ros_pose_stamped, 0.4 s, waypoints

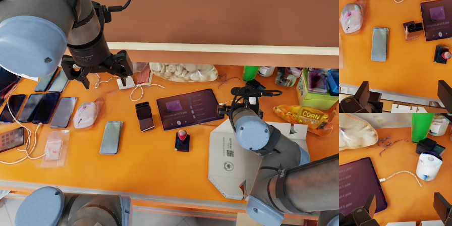R 437 -150 111, 78 -5 -62, -6 -100 0, 78. L 284 226 358, 16 3 -99, 17 -99 0, 88. Camera -111 3 769, 61 10 -79, 11 -99 -5
right_pose: {position: {x: 0.4370, y: -0.1504, z: 0.1109}, orientation: {x: 0.901, y: -0.026, z: 0.434, w: 0.015}}
right_gripper: {position: 0.0777}
left_pose: {position: {x: 0.2843, y: 0.2264, z: 0.3576}, orientation: {x: -0.993, y: -0.086, z: -0.084, w: 0.007}}
left_gripper: {position: 0.0876}

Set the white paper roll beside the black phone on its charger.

right_pose: {position: {x: 0.4854, y: -0.2160, z: 0.1017}, orientation: {x: 0.901, y: -0.095, z: 0.420, w: 0.045}}
right_gripper: {position: 0.0778}
left_pose: {position: {x: 0.2843, y: 0.2261, z: 0.3577}, orientation: {x: -0.993, y: -0.086, z: -0.083, w: 0.008}}
